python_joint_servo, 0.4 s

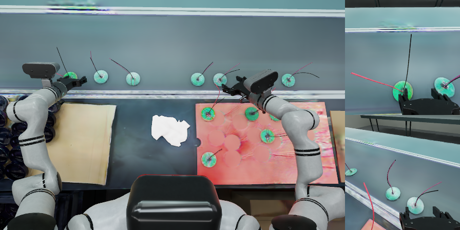R joints 12 93 -89 -91 -120 -59 154, 450 -255 79, 60 34 -72, 50 -87 0, 64. L joints -19 -109 66 83 152 70 -168, 467 371 45, 60 -1 -80, -1 -100 1, 63. Camera 149 0 863, 21 -3 -98, 1 -100 3
right.servo_j([0.216, 1.626, -1.561, -1.580, -2.100, -1.028, 2.690])
right.gripper.move(0.064)
left.servo_j([-0.328, -1.894, 1.160, 1.442, 2.644, 1.225, -2.938])
left.gripper.move(0.063)

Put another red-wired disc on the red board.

left.servo_j([-0.308, -1.912, 1.105, 1.459, 2.737, 1.243, -3.020])
left.gripper.move(0.064)
